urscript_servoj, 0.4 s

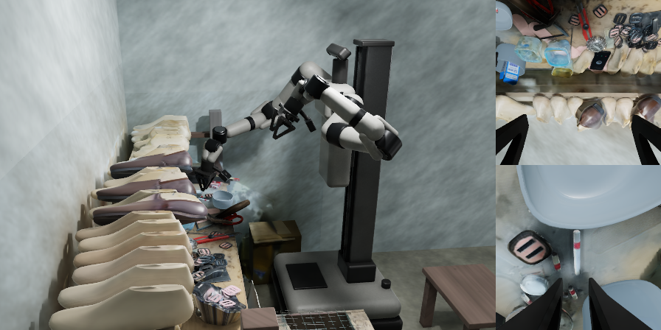R joints -34 24 -42 -80 -64 -25 -75, 525 -102 61, 16 -10 -98, 49 87 -1, 22. L joints 51 84 116 -134 27 -68 -92, 276 247 407, 57 -3 -82, 2 100 -2, 89. Camera 512 1806 859, -9 -94 -34, -100 9 0
servoj([-0.5936, 0.4163, -0.7257, -1.3925, -1.1238, -0.4435, -1.3164]) # right
rq_move(193) # right
servoj([0.8912, 1.4624, 2.0311, -2.3457, 0.4681, -1.1853, -1.6059]) # left
rq_move(2) # left

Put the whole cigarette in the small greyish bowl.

servoj([-0.5653, 0.3915, -0.7012, -1.3582, -1.1613, -0.4690, -1.2901]) # right
rq_move(191) # right
